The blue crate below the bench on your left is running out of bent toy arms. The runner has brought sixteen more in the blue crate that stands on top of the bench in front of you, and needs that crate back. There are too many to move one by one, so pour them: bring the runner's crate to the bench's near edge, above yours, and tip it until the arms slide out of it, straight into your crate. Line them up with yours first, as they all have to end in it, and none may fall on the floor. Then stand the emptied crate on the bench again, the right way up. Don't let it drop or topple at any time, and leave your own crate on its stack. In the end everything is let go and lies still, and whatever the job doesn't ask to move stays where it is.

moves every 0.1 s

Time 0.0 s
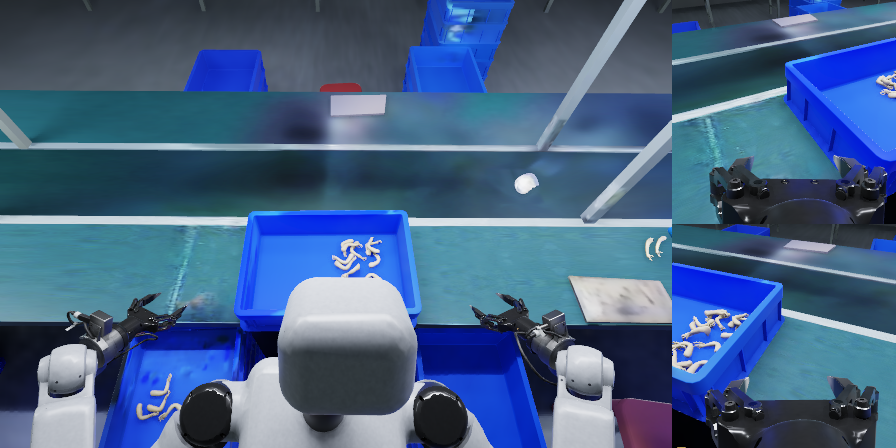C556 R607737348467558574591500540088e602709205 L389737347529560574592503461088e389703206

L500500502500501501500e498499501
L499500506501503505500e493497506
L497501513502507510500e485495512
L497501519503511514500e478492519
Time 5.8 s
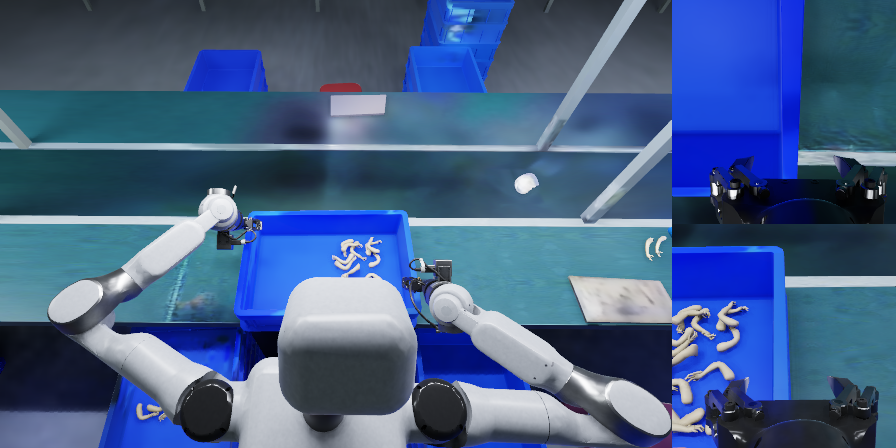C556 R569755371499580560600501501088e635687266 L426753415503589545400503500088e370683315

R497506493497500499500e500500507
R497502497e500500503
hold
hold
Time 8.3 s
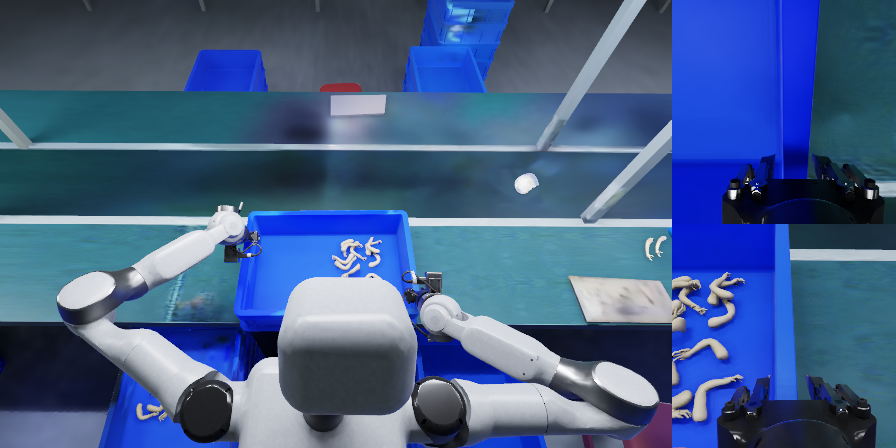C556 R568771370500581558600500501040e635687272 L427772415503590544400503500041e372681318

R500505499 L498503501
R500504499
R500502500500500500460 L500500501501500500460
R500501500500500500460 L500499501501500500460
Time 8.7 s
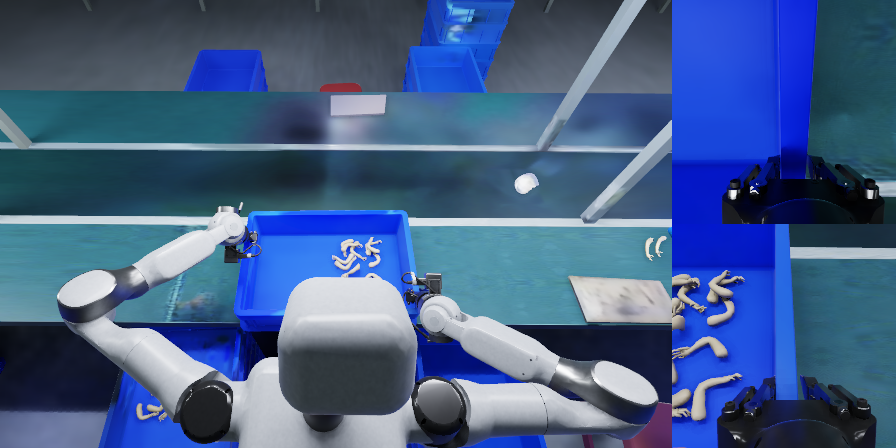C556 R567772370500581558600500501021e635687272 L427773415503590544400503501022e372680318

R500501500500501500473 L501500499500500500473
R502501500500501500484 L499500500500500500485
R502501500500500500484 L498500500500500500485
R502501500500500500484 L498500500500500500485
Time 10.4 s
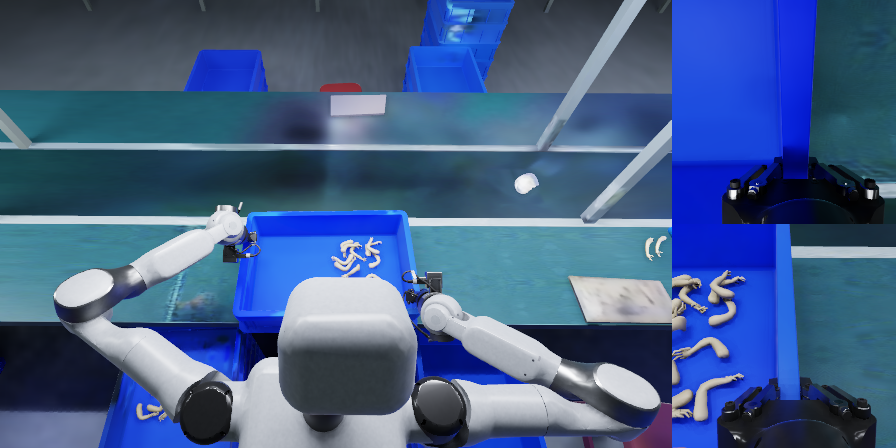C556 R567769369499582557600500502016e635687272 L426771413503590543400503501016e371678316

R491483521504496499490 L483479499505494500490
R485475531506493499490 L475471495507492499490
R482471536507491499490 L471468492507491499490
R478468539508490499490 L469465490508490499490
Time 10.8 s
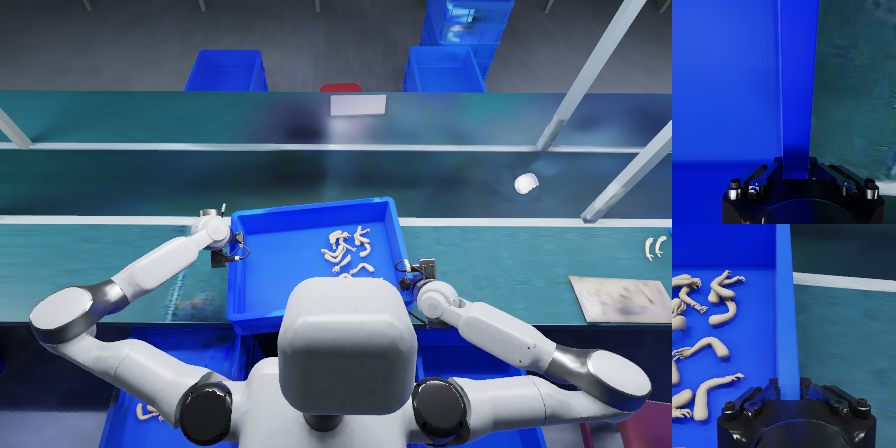C556 R560762380493579561599498513016e634688280 L415763408498588548401504489016e366678305

R477466540509490498490 L469465489509489499490
R474466538510491498490e495492529 L469466488510489498490
R473466536511491499490e494490527 L469466488511490499490
R481473525509494499490 L479473493509494499490
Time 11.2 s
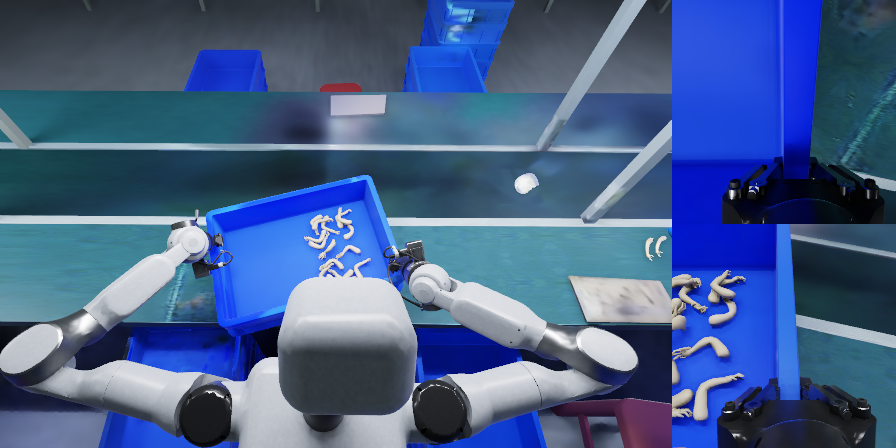C556 R549751393486572568596494526016e632686291 L402753401492582557403508476016e360681289

R489481516507497500490 L489480497507497500490
R492485512506498500490 L492484499506498500490
R491484513506498500490 L492484499506497500490
R491484513506498500490 L492485499506497500490
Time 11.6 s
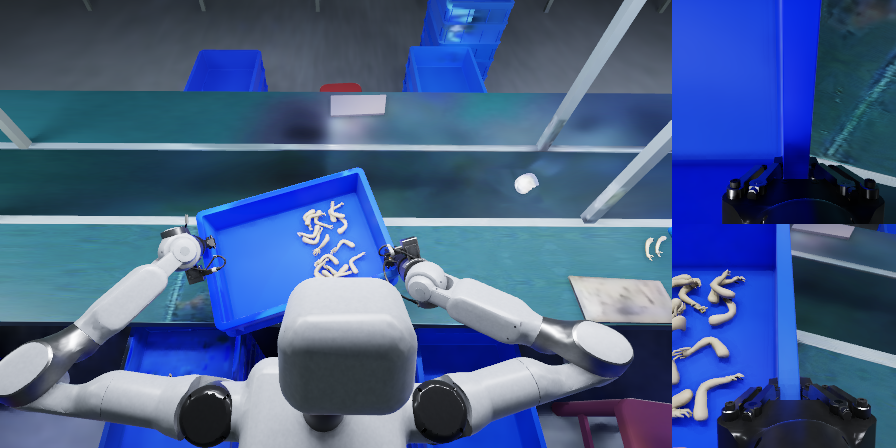C556 R545748396484568571595492529016e632686294 L398750399490579561404510472016e359683281

R491483513506498500490 L492483500506497500490
R493485511505498500490 L494485501505498500490
R492484511505498500490 L494485501505498500490
R491482511506498500490e497491508 L492484500506498500490
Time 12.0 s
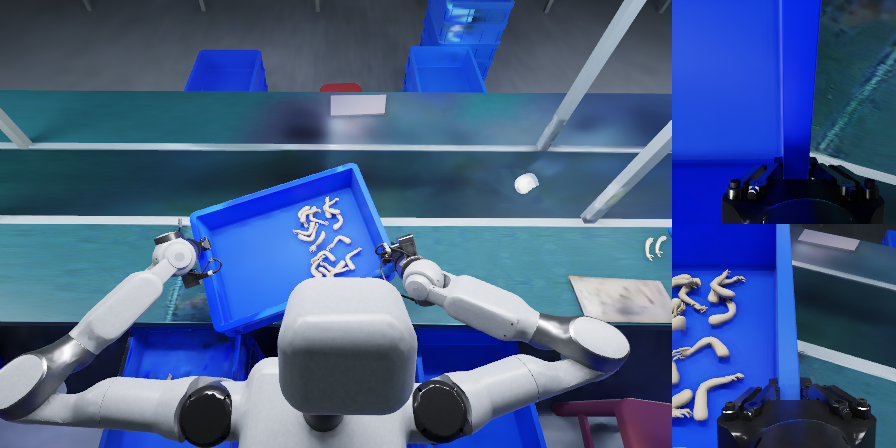C556 R542745399481565573594491532016e631685296 L395748397489576564405511470016e358685276

R490481512506498500490e497490509 L491483500506497500490
R490482512506498500490 L492484499506497500490
R489482512506498500490 L491484499506497500490
R489482511506497500490 L491483499506498500490
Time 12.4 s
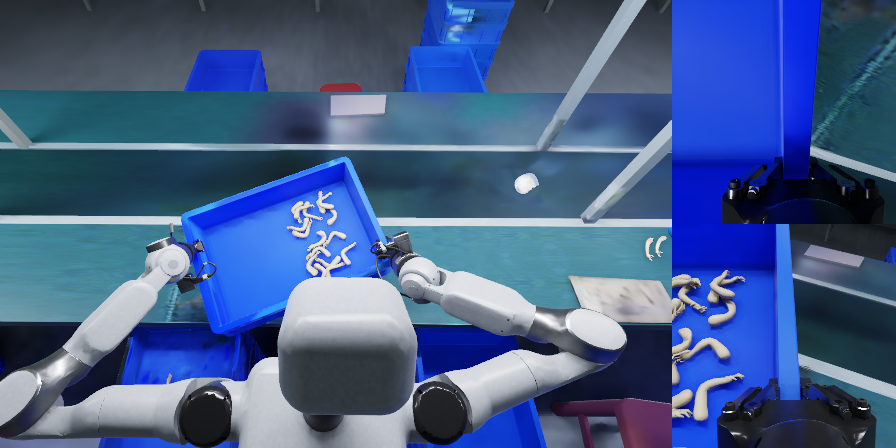C556 R538742402479562576593489535016e630683300 L391745395487573567407513467016e358687270

R492483510506498500490 L494484501506498500490
R492483510506499500490 L494484500506498500490
R490482510506498500490 L492484499506498500490
R493484509505498500490 L495486501505498500490
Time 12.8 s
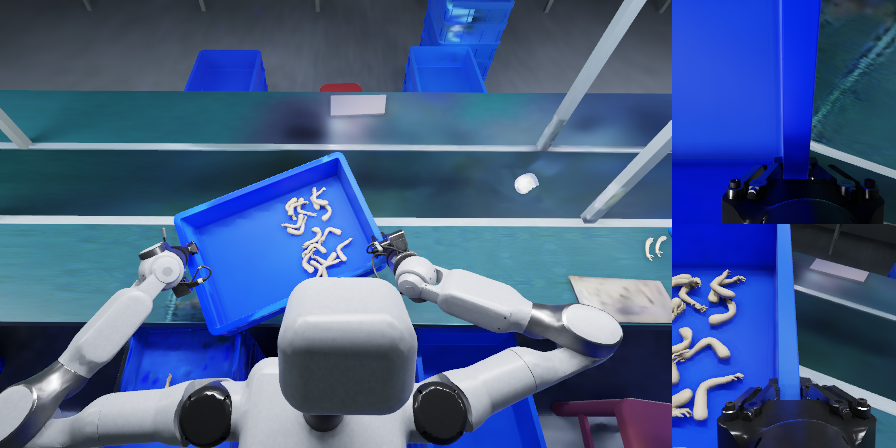C556 R534739404477558578592486537016e629682302 L388743393485570570408515465016e358689264

R493483509505499500490 L495485501505498500490
R491481509505498500490e496491507 L493484500505498500490
R489480510506498500490e496490508 L491483499506498500490
R489481510506498501490 L491483499506498500490
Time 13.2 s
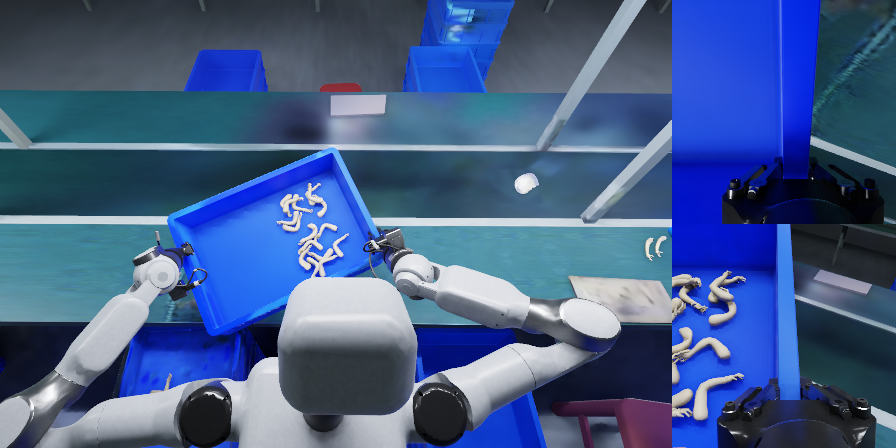C556 R531735406475555579591485539016e627680305 L384741391483567572409517463016e358691260

R489481509506498501490 L492484498505497500490
R490480510506498500490 L492483498506497500490
R489479510506498500490 L492483498506498500490
R478469513509496501490 L482474493509496501490
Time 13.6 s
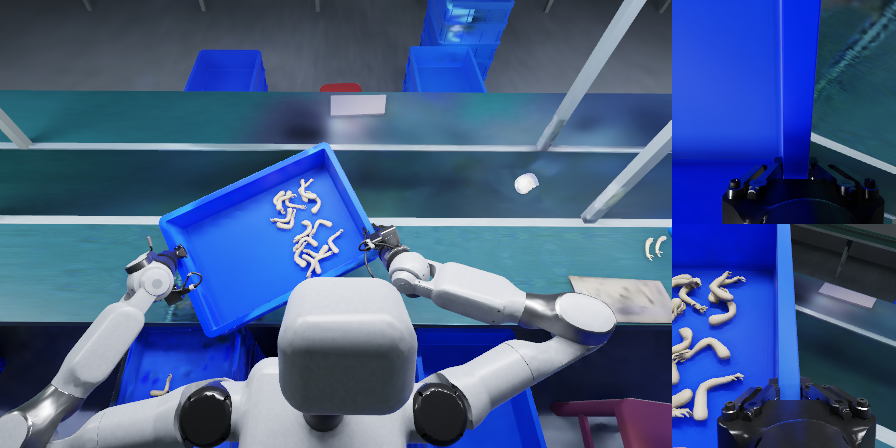C556 R526731409472551581589482542016e626679308 L380738388481564575410519460016e360693253

R468458517513494501490 L474465487513493501490
R473463514511495501490 L479469490511494501490
R484474508507497501490 L488479494507497500490
R489479505506498501490 L492483497506498500490e506511488
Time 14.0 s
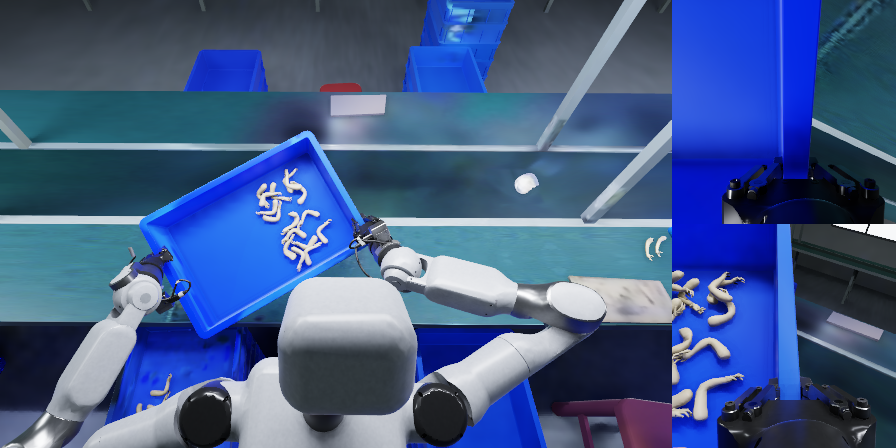C556 R517723412467543584586478545016e623678313 L373731383476556579413523457016e363698243

R488478506507498501490 L491482497507498501490
R488478506506498501490 L492483497506498501490
R488479505506498501490 L492484497506498500490
R488478505506498501490 L492482497506498501490
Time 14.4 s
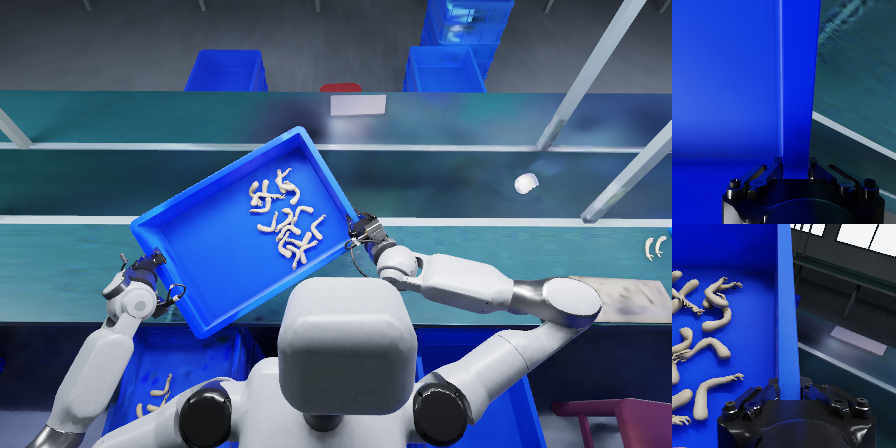C556 R513719413464539585585476547016e621677316 L369729381473552581414525456016e366702238

R487479505506498501490 L491484496506498501490
R487479504507498501490 L491487495507498500490
R487479503507498501490 L491488494507497500490
R487482502506498500490 L492490494506497500490
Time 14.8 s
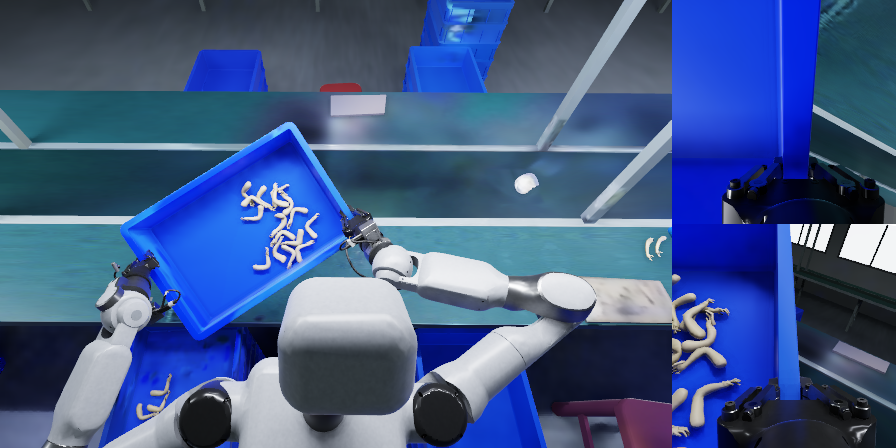C556 R508715414462534586583473548016e619677318 L365727377471547583415528454016e369705232

R486482502506498500490 L491491494506498500490
R486481502506498500490 L490490493506498500490
R486482502506498501490 L491490493506498500490
R489483502506499501490 L493490495505498500490
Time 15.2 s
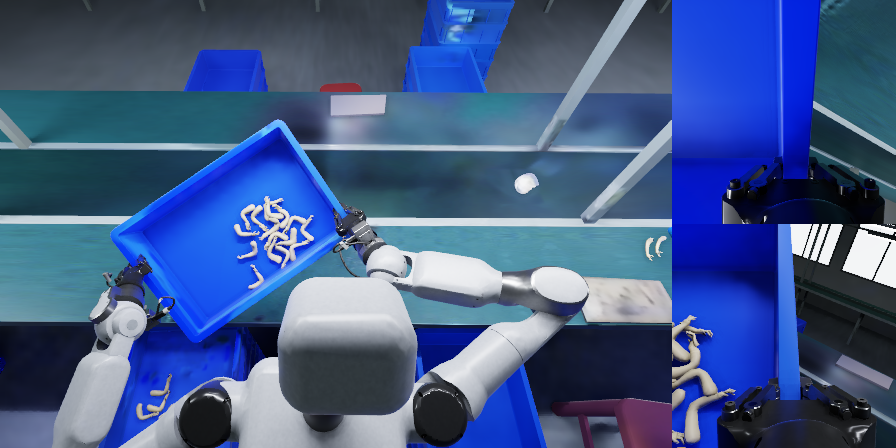C556 R502711414459530586582470549016e617676322 L361727374468543585417531453016e373707226

R489484501505499500490 L494493494505498500490
R488484500506498500490 L493495493506498500490
R487483500506497500490 L492496492506498499490
R487485500505498500490 L492496492505498499490
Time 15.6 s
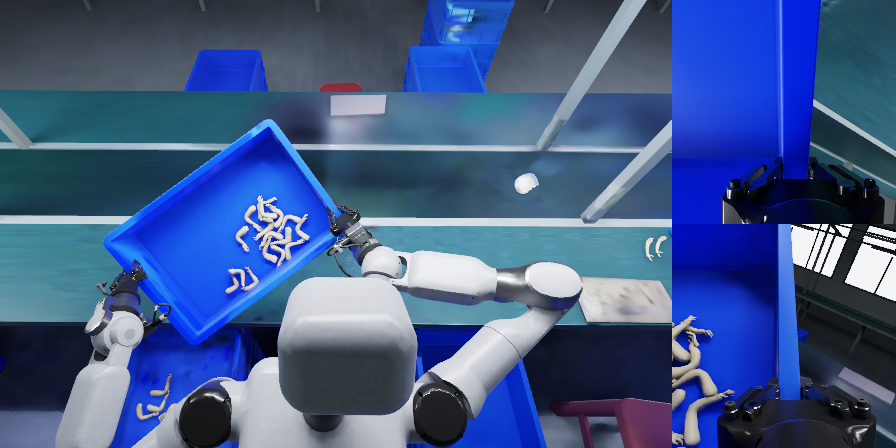C556 R497709413457526586580466550016e615675324 L358728370466539586419534453016e377710220

R487485500505498500490 L493497492505497499490
R487484500506498500490 L493495492506497500490
R487484499506498500490 L493496491506498500490
R487486498505498500490 L493497491505498500490
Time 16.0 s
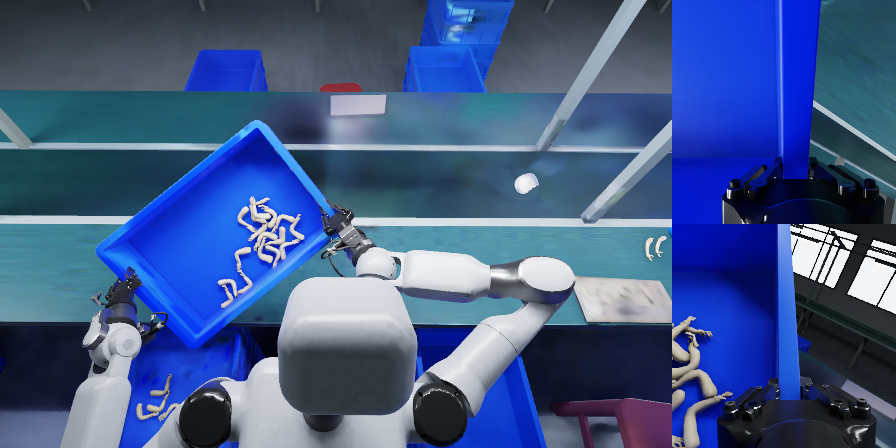C556 R492706413455523586578463551016e612675327 L354730366464535586421537452016e383712215

R487486498505498500490 L493497492505498499490
R487485498506498500490 L493496492505498500490
R487485497506498500490 L493496491505498500490
R487485497505498500490 L494497490505497500490
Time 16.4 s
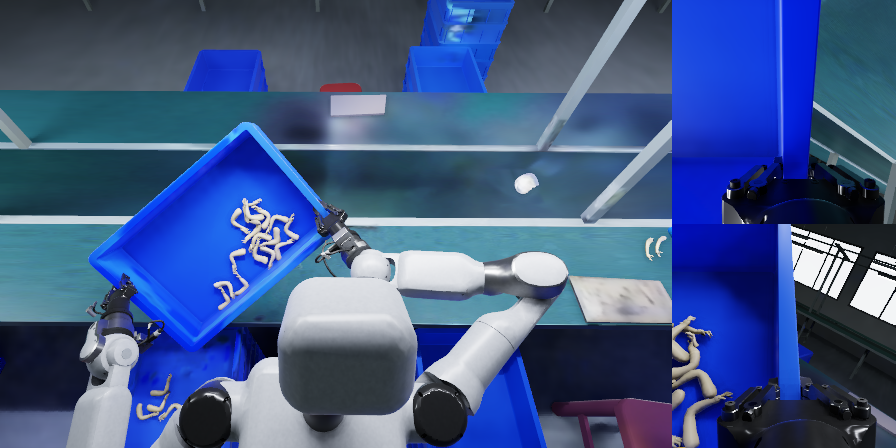C556 R487704411452519586576459551016e609674330 L351732361462532587423541451016e388713210

R487485497505498500490 L494497490505497499490
R487484497505497500490 L494496491505498499490
R487483497506497501490 L493495491506498500490
R487484496505498501490 L493496490505498500490
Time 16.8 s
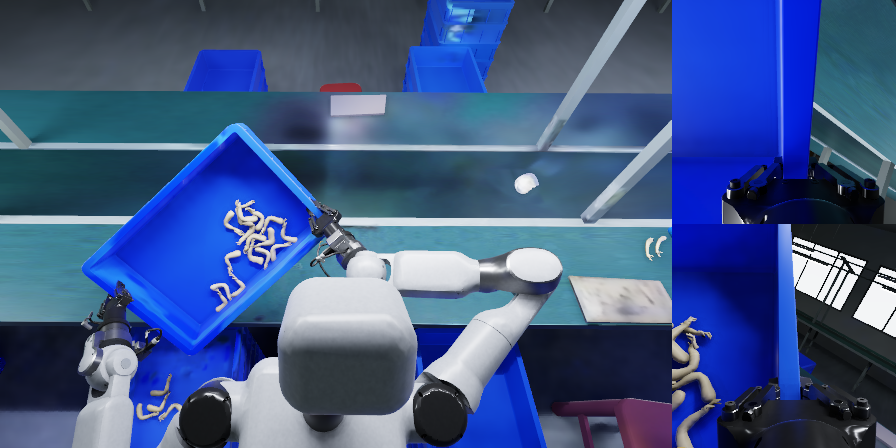C556 R482702410449516585573456552016e607674332 L348733356459529587425544450016e394715206

R487485496505498500490 L494496490505498500490
R487484496505498500490 L494496490505497500490
R487483496505498500490 L494495490505497500490
R488484496505498500490 L494494491505498500490
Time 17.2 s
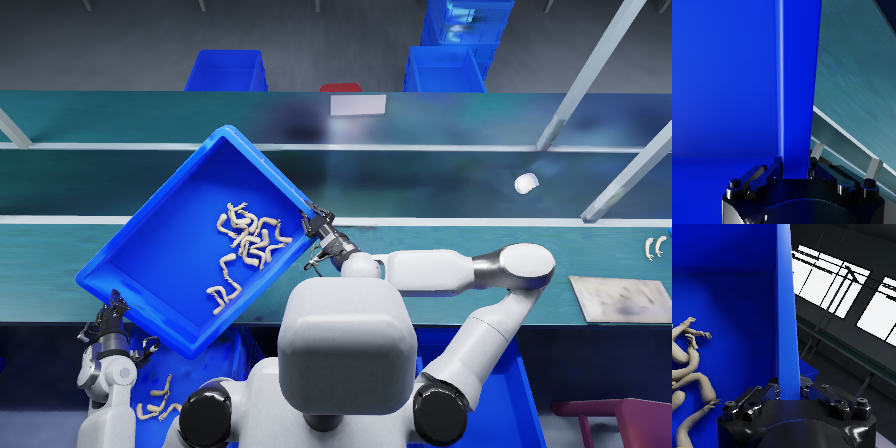C556 R477700408447514584571453553016e604673335 L346735351456526586428547449016e399716202

R488483496505497501490 L494493491505498500490
R487483495505497501490 L494494490505498500490
R487483495505498501490 L494495490505497500490
R487483495505498500490 L494495490505497500490
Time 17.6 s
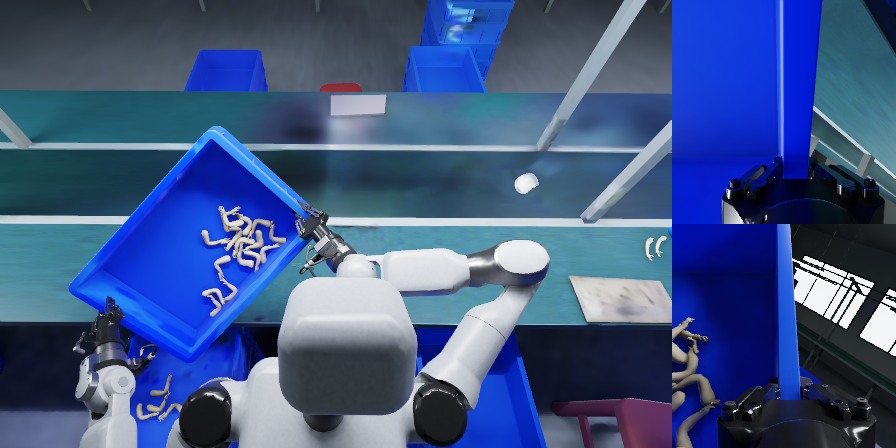C556 R473698406444511582569451553016e601672337 L343737346454523586430550449016e405717199

R487483495505498500490 L495495490505498500490
R487483494506497501490 L494494490505498500490
R487484494505497501490 L494494490505498500490
R487485494505498501490 L495495490505498500490
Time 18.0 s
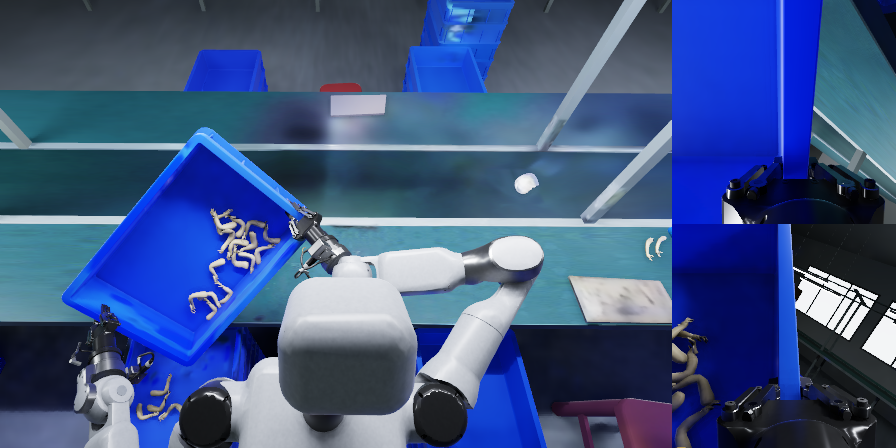C556 R468695403441508581566448554016e599671339 L341738341451521585432553449016e410718196

R487484493505498500490 L494496489505498500490
R488483493505498500490 L495495490505498501490e509497495
R488484493505498501490 L495494491505498501490e508497495
R488484493505498501490 L494494491505498501490
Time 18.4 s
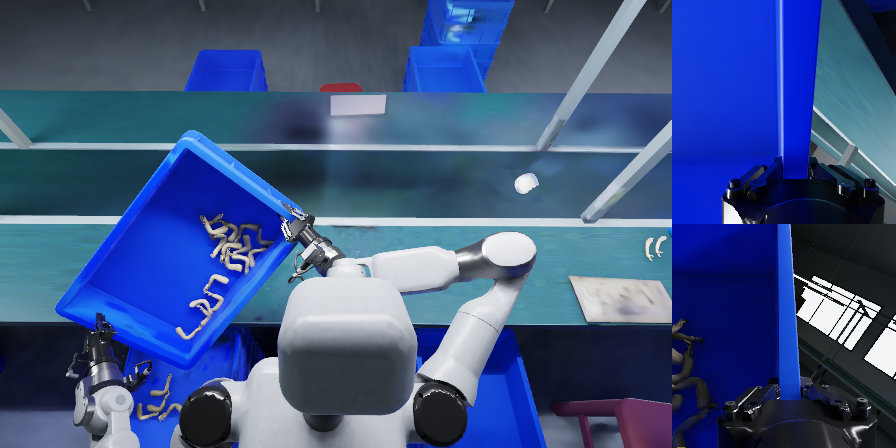C556 R463693400439506579564445553016e595670341 L338740336449517584434555449016e415717194

R488485493505498501490 L495495490505498500490
R488485492505498501490 L495495490505498500490
R488484492505498501490 L495494491505498501490
R488484492505498501490 L495494491505498501490e505495496
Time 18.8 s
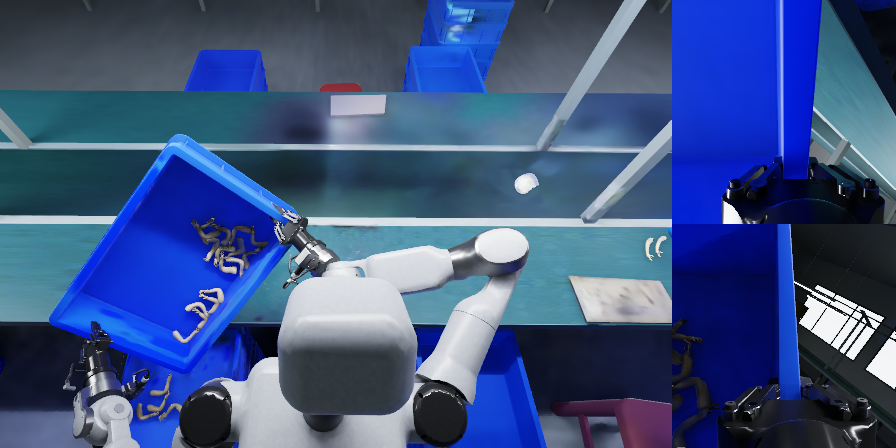C556 R458691397437503577562442553016e592669343 L336741331446515583436558449016e419718193

R488484491505498501490 L495494491505498501490e504493496
R488485491505498501490 L495494490505498501490
R489485490505498501490 L495495490505498501490
R489485491505498501490 L495494492505498501490
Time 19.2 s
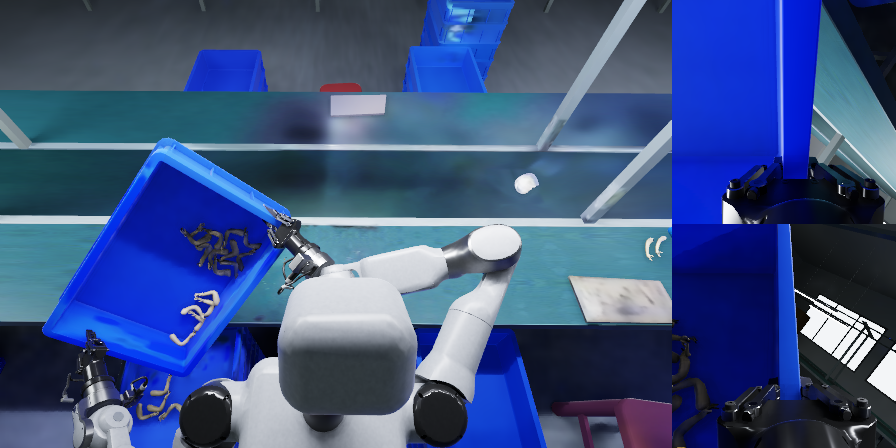C556 R453689394435501576560440553016e589669345 L334743326444512582438560449016e422716191

R490485490506498502490 L495494492506498501490e502494497
R489485489506497502490 L494493491507498502490e501491497
R490488489505497502490 L495496490505498501490
R490489489505498502490 L496497490505498501490
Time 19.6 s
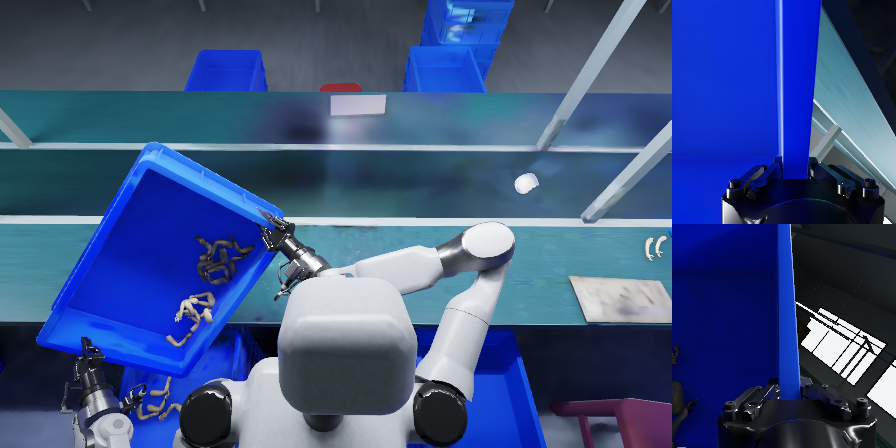C556 R449687390432496573559437551016e586668346 L331744321441507581439562451016e424714190

R490487488506498502490 L495495490506498502490
R491488488506497502490 L495495491506498502490e499494498
R492488488506497503490 L495494491507498502490e496491498
R492490488506498503490 L496495491506498502490
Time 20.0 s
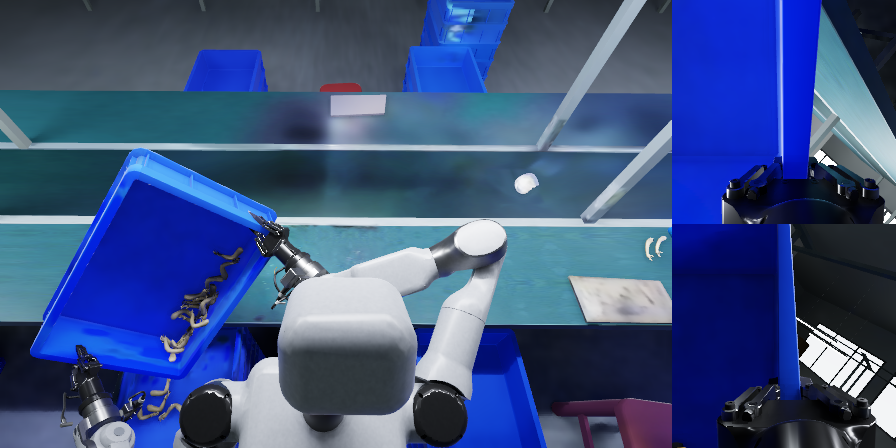C556 R445685385429490570558435549016e582669348 L329745316438500579440565453016e425713190

R493491489506498502490 L497497492506498502490
R494489490505498502490 L497495494506498502490
R495489491504498503490 L497493496505498502490e492492499
R496490491505499503490 L497491496505499503490e489487499
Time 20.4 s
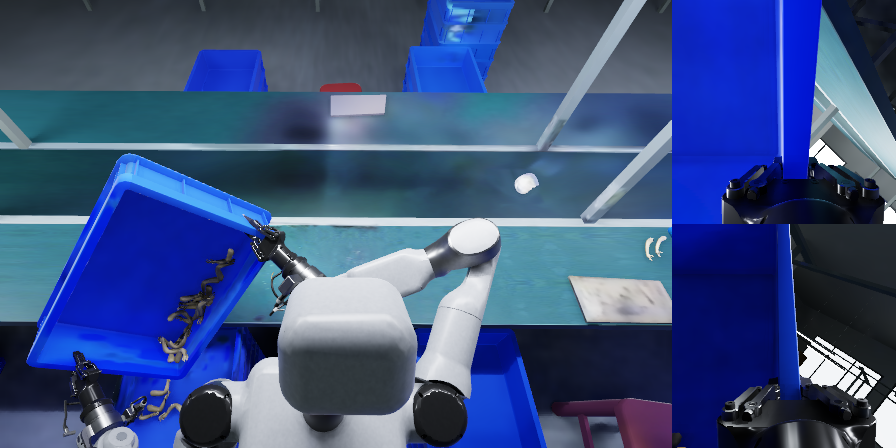C556 R443683381428485568558433547016e580669349 L328746313436495577441567455016e426714189

R497493492504499502490 L497494496504499502490
R497493492504499502490 L498495496504499502490
R497490492504499503490 L498492497505499502490
R497491493504499503490 L498492497504499502490e496498500
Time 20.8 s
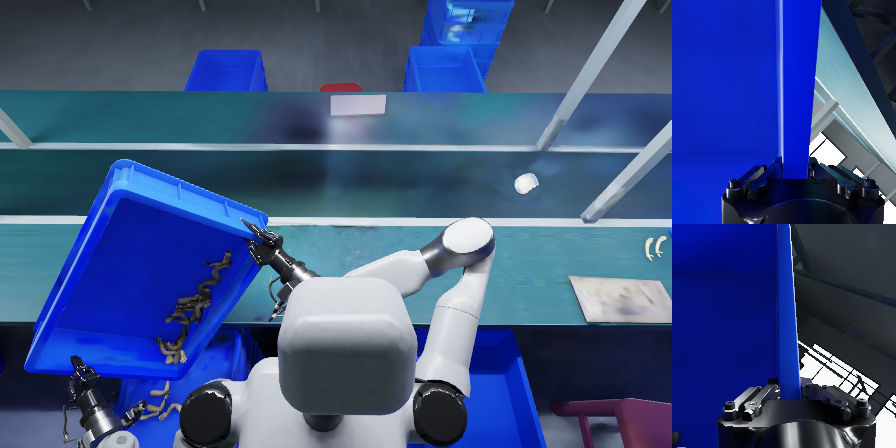C556 R442683378427482566558432545017e578670350 L327747311435492576441568456016e425713189

R498491494503499502490 L499491498504499502490e495496500
R498492495503499502490 L499492499503499502490
R498491494503499502490 L499492499504499502490
R498491494503499502490 L498492499504500502490
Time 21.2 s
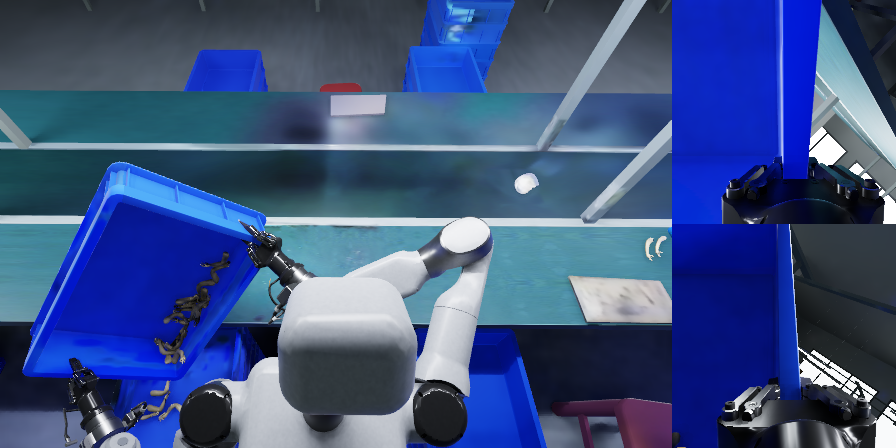C556 R441683377427480565558431544017e577670350 L326747309434490575441568457016e425713189

R498491494503499502490 L498492499504500502490
R499492494503499502490 L498491499504499502490
R499491495503499503490 L499491499504499502490
R499492495503499503490 L499491499503499502490
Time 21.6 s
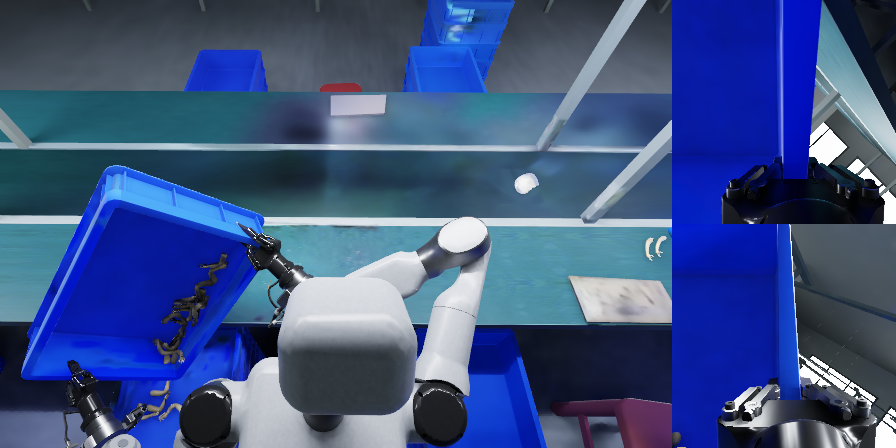C556 R440683375426477563558431543016e576671351 L326747308434487574440569458016e426715190

R498492495503499502490 L499492499503499502490
R498491494503499502490 L499493499504499502490
R498491494503499502490e500508502 L499492499504499502490
R499491495503499502490e501509501 L499491500503500502490e497500501
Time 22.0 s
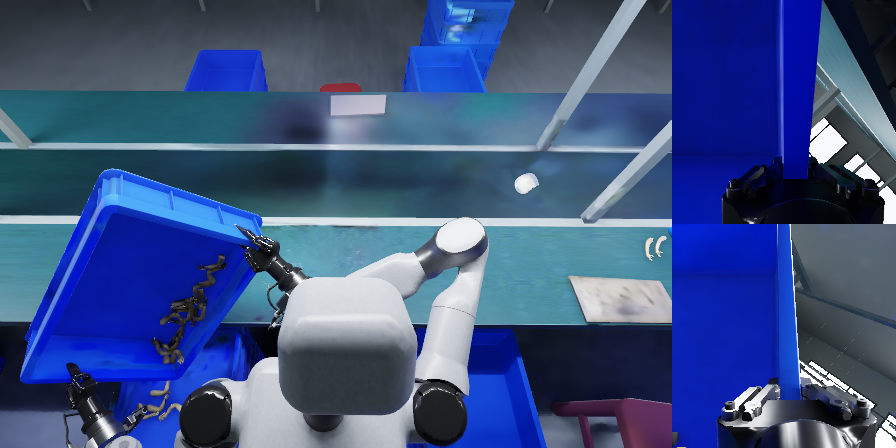C556 R439682373426475562558430542016e575672351 L325748307433485573440569459016e427716190

R499492497 L499491501e496498500
R499492498 L500491502
R500491499 L500491502
R500491499 L500491502
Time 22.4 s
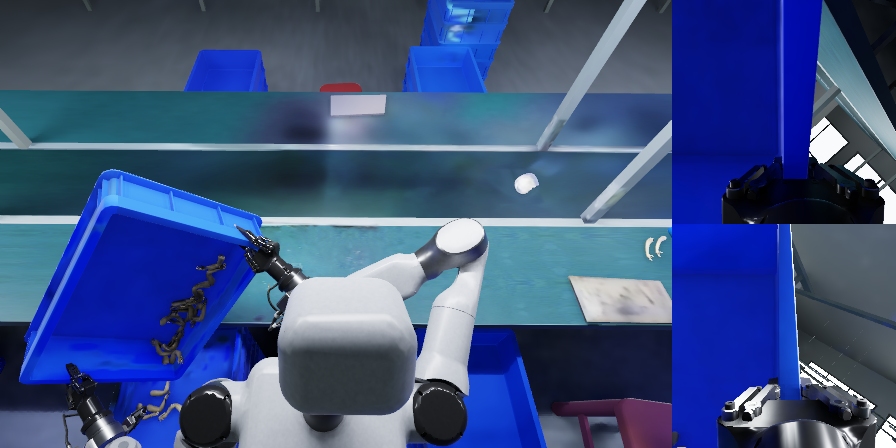C556 R439682373425475562558430542016e576673351 L325748306433485573440569460016e426716190

R500491499 L500491503
R500493499 L501492503
R500494499 L501494502
R500496500 L501496502
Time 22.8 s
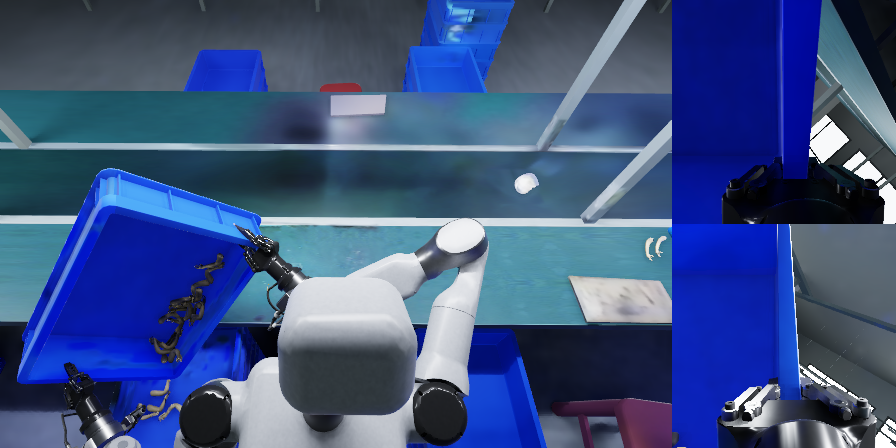C556 R439681373425474561558430541016e575673352 L325746306433483572440569460016e426716190

R500498500 L501498502
L501498502
L501499502
L501499501
hold
R498498494502499501490 L500500497502499501490
R497497488504499502490 L498500492505498502490
R496501488503498501490 L497503491504499502490
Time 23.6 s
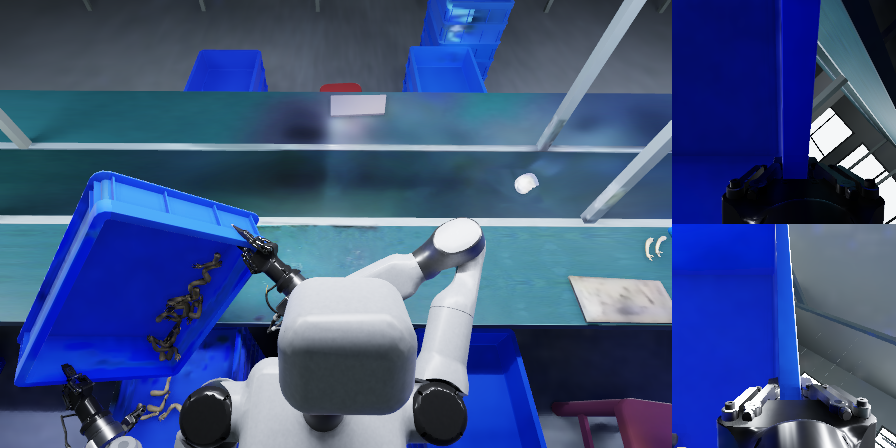C556 R439678370426469559560430539017e574674352 L324745305432479571439570462016e427719191

R496504489503498501490 L497504491503499502490
R497503487504498502490e497518503 L497502490504498502490
R497502486505499502490e497522504 L497503489505498502490
R497502487504499501490 L497503490505499502490
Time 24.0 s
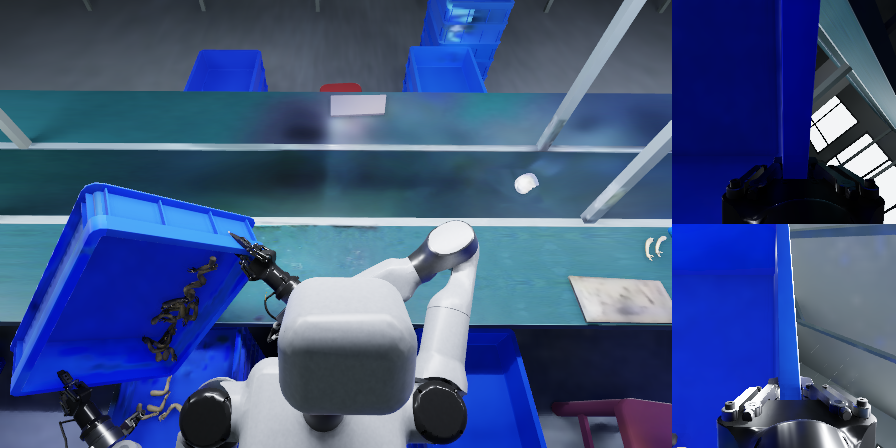C556 R438678364425463555561429535017e572679353 L322745301432472567438570466016e430723192

R497502486504498502490 L497502490505498502490
R499503486504498502490e498518502 L497501490505498503490
R498503486504498502490e499522501 L497501490505498502490
R497503486504498501490 L497501490505498502490
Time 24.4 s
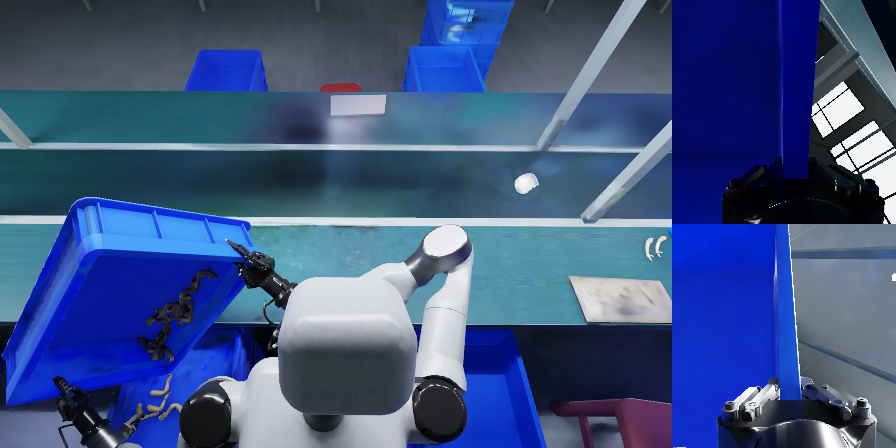C556 R437677358425456550563429531017e571685354 L321745297431465563436570469016e432728194

R497502486504498501490 L497501490505498502490
R498503486504499502490e497516501 L497500490505499503490
R499503485504499502490e498520501 L496499490505498503490
R499503487504498502490 L497499491505498503490
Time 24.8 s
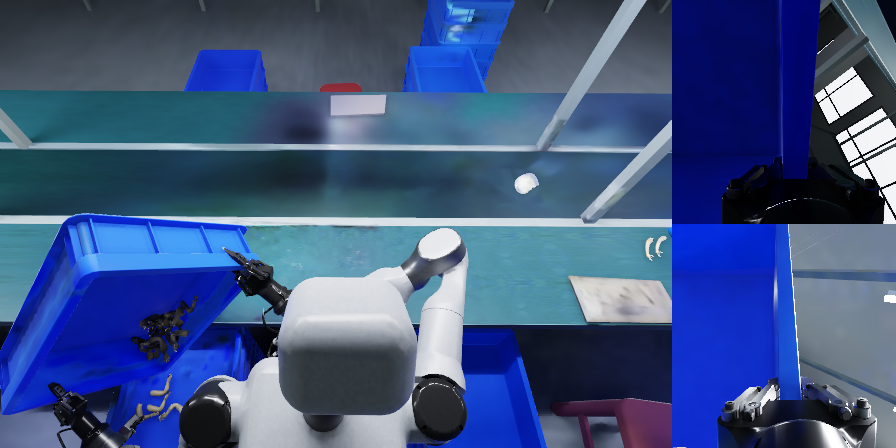C556 R437676352426450545565429527017e569690354 L320744294431457559434570473016e433733197

R499501487505498502490 L498499492506498503490
R500502486505498502490 L498499492506498503490e500511507
R500502486505498502490e499514499 L498499493506498503490e499510507
R501502487506498502490e501516499 L498499494506499503490
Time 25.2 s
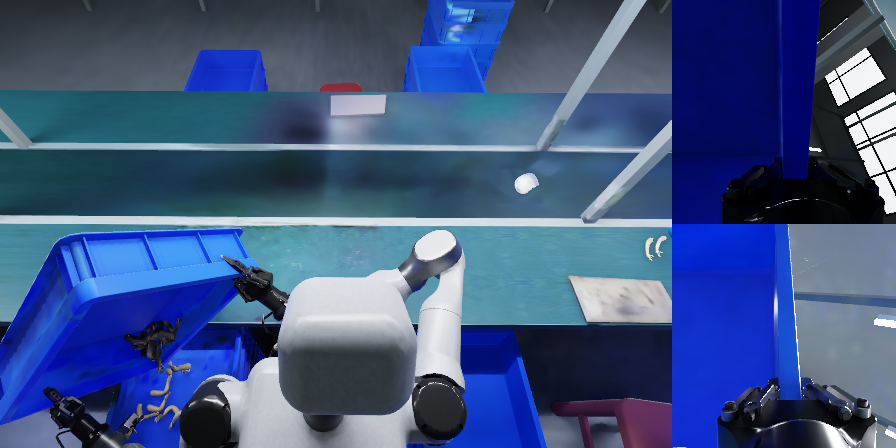C556 R438675346427442537567430523017e568692355 L319743291432449552431569478016e434738200

R501501488506498502490 L499499495506499503490
R501500488506499502490 L499498496506498503490
R501499488506499502490 L499498496507498503490
R501498487507498503490e500510499 L498496496508498504490
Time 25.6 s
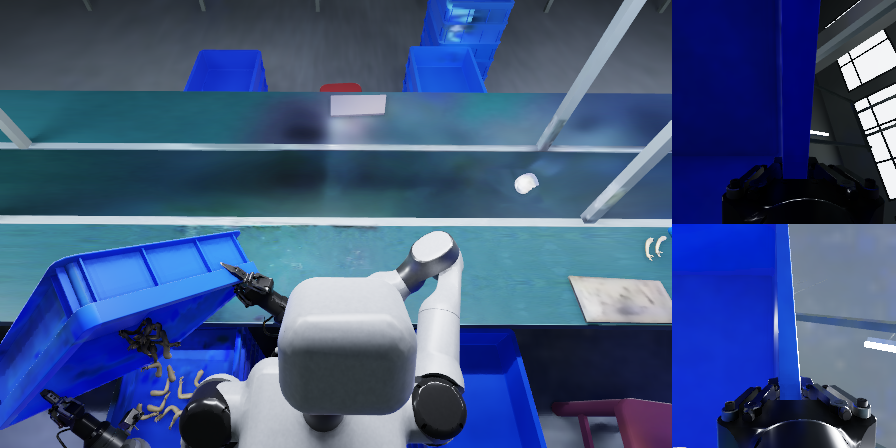C556 R439673340429435529570431517017e567694355 L318741289433441545429568484016e434744205

R500499489506498502490e502512498 L498496496507498503490
R500499491505498502490 L498497497506498503490
R500498488506498502490 L498495496507498503490
R500499489506499502490 L498496497507498503490
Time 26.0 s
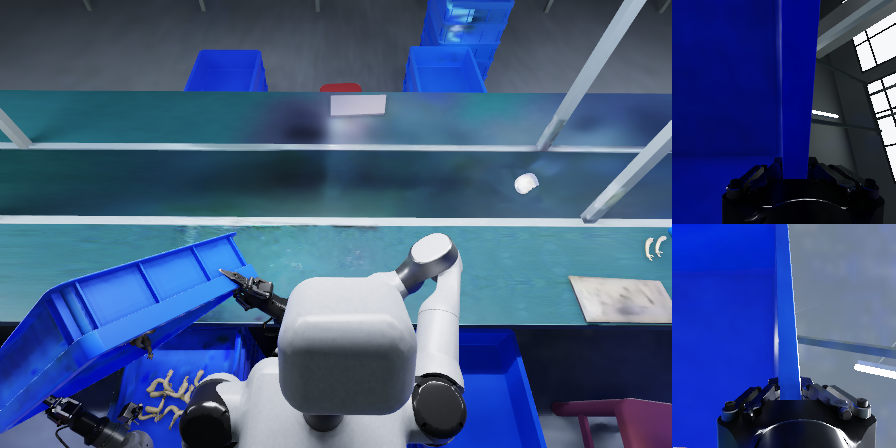C556 R440670335432430520573433512017e567696355 L317738288435433536426566489016e434750210

R500498489506499502490e500508499 L498495497507498503490
R500498489507499502490e501509499 L497494497507498503490
R500498491505499502490 L498494497506499503490
R500498490505498502490 L498494497506499503490
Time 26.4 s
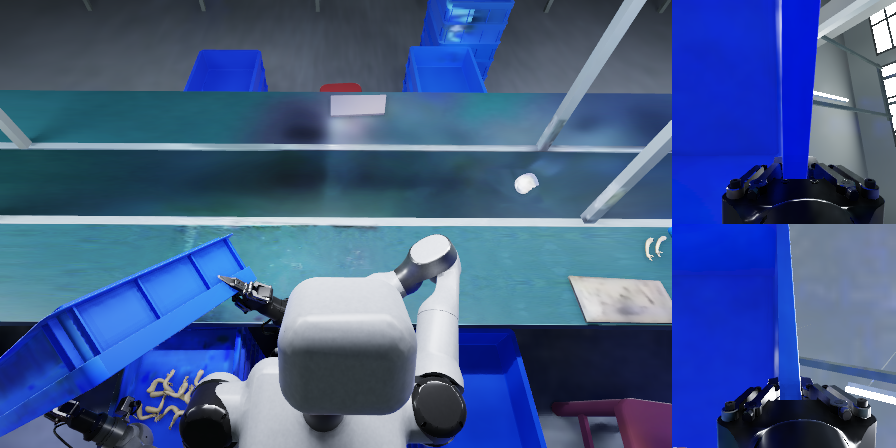C556 R440668330435425511576435507017e567697354 L316735287437427527423564493016e433755216

R501497488506498502490 L498493496507499503490
R501497490506499502490e501505499 L499493498506499503490
R501497491505499501490e502508499 L500494498505499502490
R502498492504499501490 L500495498505499502490
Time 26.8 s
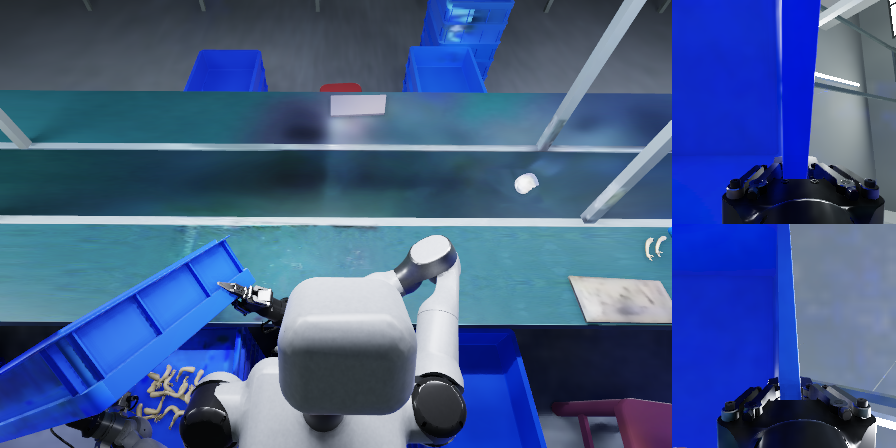C556 R442666326437422502578437502017e567697354 L316732285439423519421561497016e433758220

R502498491504499502490 L500495498505499502490
R501499493503499501490 L500496498504499502490
R500500494502499500490 L500497498503500501490
R501500494502500500490e502505499 L501497499503500501490
